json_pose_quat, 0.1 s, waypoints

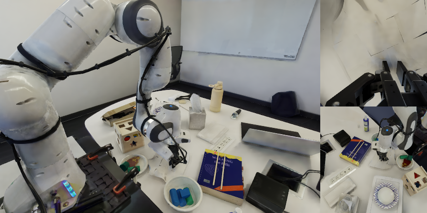R 447 -82 13, 2 -1 -100, 7 100 -1, 18. Camera -11 -472 650, 63 64 -44, 71 -71 -2
{"arm": {"position": [0.447, -0.082, 0.013], "rotation": [0.011, 0.033, 0.999, -0.005], "gripper": 0.018}}

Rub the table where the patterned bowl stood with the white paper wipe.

{"arm": {"position": [0.431, -0.078, 0.009], "rotation": [-0.003, 0.036, 0.999, 0.001], "gripper": 0.000}}
